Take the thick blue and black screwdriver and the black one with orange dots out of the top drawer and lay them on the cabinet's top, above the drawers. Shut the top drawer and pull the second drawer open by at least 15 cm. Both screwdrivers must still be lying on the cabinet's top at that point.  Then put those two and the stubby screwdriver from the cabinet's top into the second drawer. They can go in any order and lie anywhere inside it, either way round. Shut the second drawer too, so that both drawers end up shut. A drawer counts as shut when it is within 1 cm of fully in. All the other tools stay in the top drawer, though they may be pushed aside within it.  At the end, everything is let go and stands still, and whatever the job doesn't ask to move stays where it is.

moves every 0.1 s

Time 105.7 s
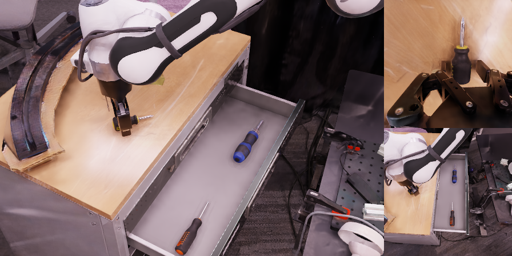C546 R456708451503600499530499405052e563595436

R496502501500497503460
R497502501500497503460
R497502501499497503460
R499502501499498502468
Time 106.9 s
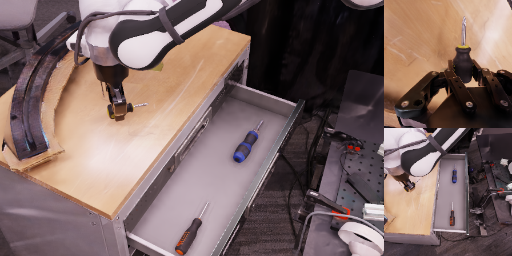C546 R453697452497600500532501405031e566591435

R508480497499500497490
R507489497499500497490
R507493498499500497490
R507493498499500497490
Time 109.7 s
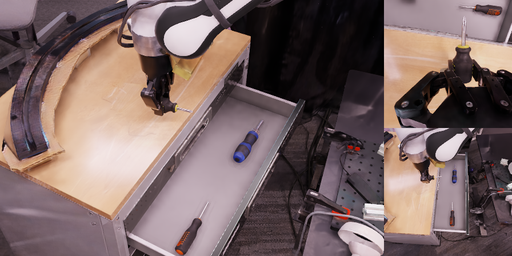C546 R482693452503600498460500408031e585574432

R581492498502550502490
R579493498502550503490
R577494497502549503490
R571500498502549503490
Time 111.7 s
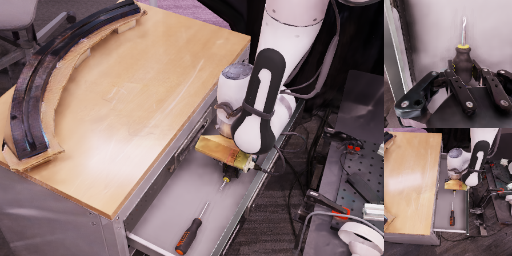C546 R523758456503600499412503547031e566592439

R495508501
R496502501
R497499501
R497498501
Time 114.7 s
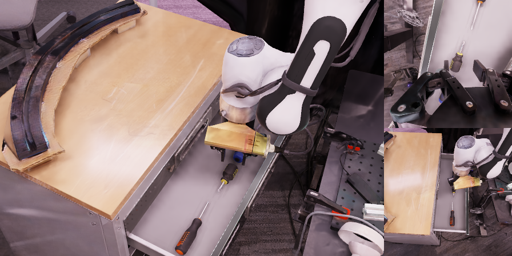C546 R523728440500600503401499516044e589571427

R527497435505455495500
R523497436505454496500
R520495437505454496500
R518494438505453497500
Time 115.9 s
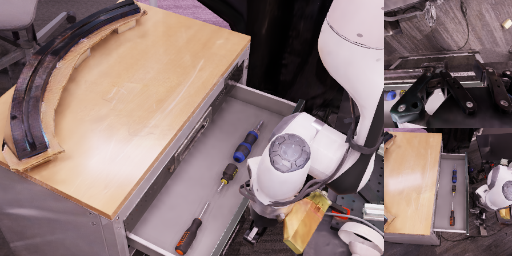C546 R534740397495598517444511418044e584577408

R475550509506489500500e462543461
R472535509505493501500e472534473
R469520509504495501500
R468510511503496501500
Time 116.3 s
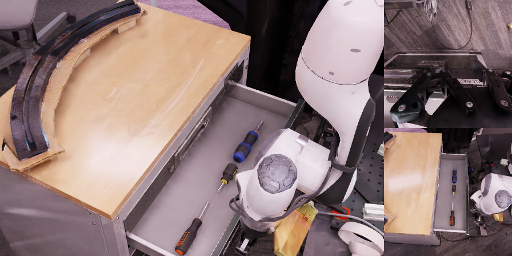C546 R529750399494598520448514416044e575585402

R469505513502496501500
R470504516502496500500
R468504519502497499500
R464505520502497499500
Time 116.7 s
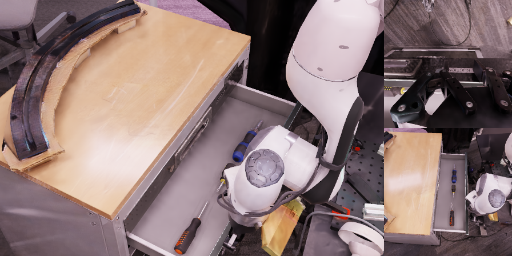C546 R522750402493598519449513415044e573587404

R454505525503497503500
R443505530504497506500
R434505535505497510500
R428505538506497513500e483529480
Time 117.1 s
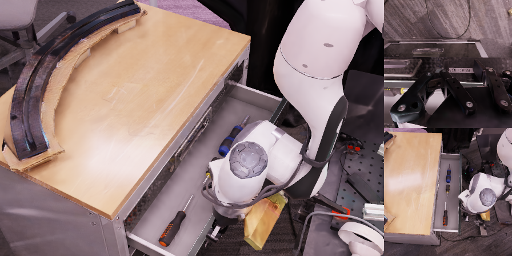C546 R511750408488597520449511415044e570590405

R425504539506496515500e483533473
R424504539507496516500
R429504535507496515500
R433505532506497514500
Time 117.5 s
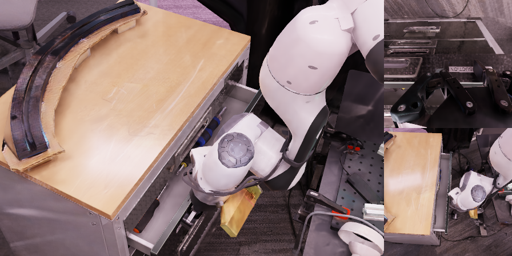C546 R496750417476594522449507414044e567596400

R442505527505497511500
R449504523504498507500
R456504520504498504500
R459503518503498502500
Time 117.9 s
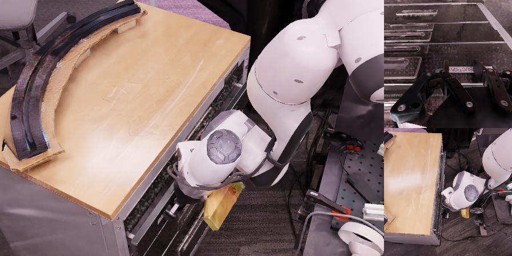C546 R484750423468592524449505414044e563602398

R468503514503498501500
R475503511503498501500
R482502508504497500500
R486502506504497500500
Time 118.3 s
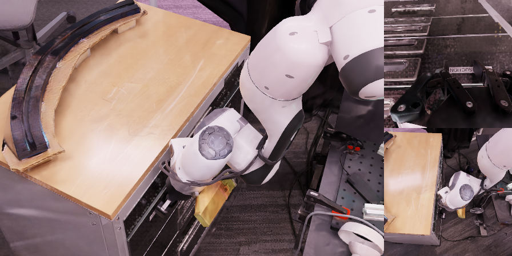C546 R480751425467591524448503415044e561603401

R488502505504497499500
R489502505504497499500
R489502505504497500500
R491502505503498500500
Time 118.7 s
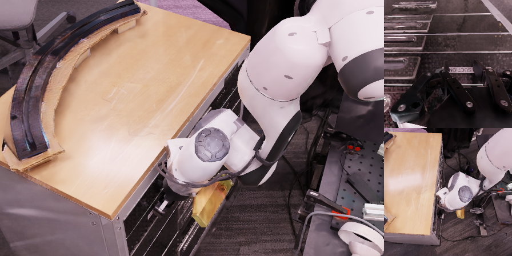C546 R478751426467591526450506414044e561604401

R495502504
R497501504
R497499504
R497498504
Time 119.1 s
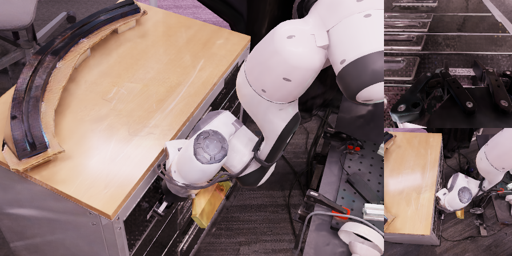C546 R478752426467591526451507413044e560605401

R497498504
R497498504
R497498504
R497498504
R497498504
R497498504
R497498504
R507495499500501501540
R517492494500501501540
R533479485499501500538
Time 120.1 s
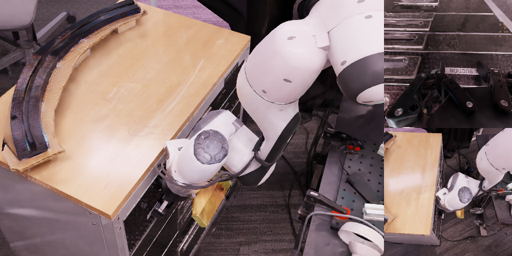C546 R478751427467590527451508413060e561604400

R548467475498501499528
R554454471495501496519
R556444473493502494510
R550445482492503493500
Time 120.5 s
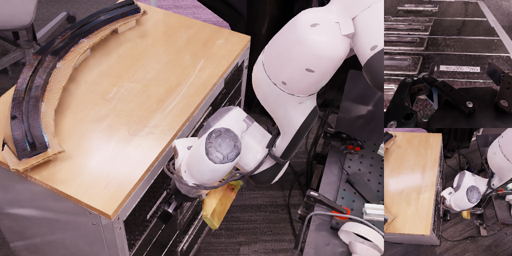C546 R484742420468591526451508413084e567596399

R544450488493502493500
R538465492494500494500
R534480493496500496500
R531491492497500496500
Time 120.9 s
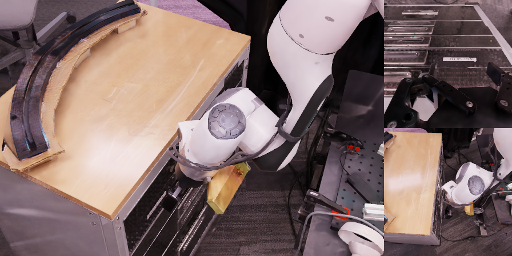C546 R487732420470593524450506414084e573585407

R529498490498499496500
R527499490498499497500
R525498491498500497500
R522498494498500498500
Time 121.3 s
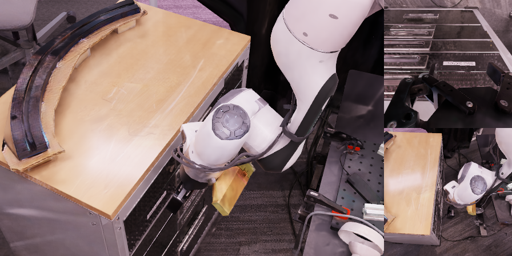C546 R490732418472593522451506413084e575584408

R518497496
R512498498
R506499499
hold
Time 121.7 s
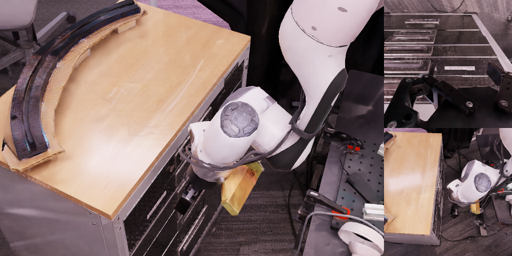C546 R495731417473594521451505413084e577582408

R498502501
R496502502
R496502502
R496502501
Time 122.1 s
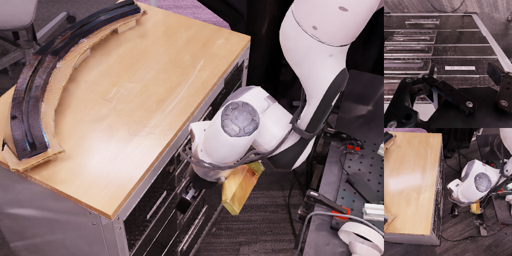C546 R495731417473594521450506413084e577581408

R497503501
R497503500
R497503500
R497503499
R497503499
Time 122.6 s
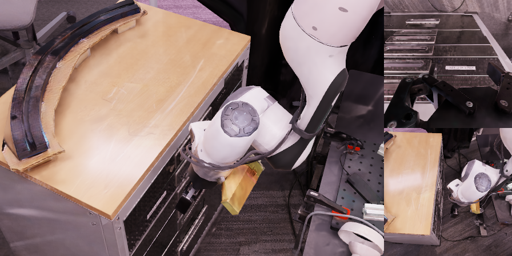C546 R495731418473594522451506413084e577582408

R497502499
R497501499
R498501499
hold
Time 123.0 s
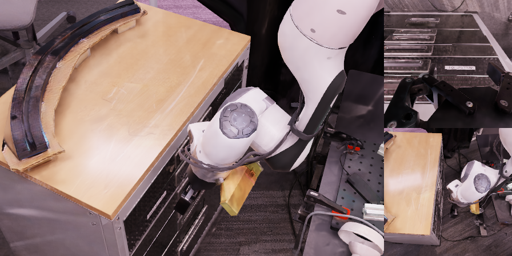C546 R494732418473594522451506413084e577582408

hold
hold
hold
hold
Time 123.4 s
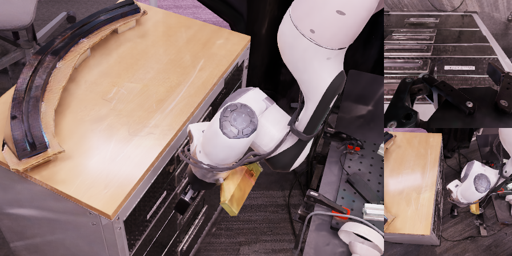C546 R494732417473594521451506413084e576582408

hold
hold
hold
hold
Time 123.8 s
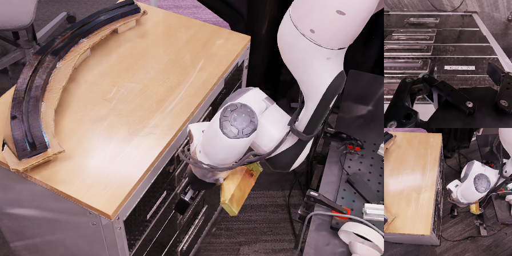C546 R494732417473594521451506413084e576582408

hold
hold
hold
hold
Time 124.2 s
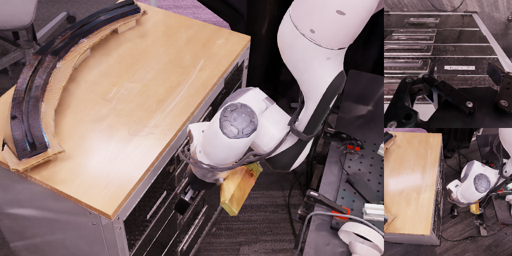C546 R494732417473594521451506413084e576582408

done
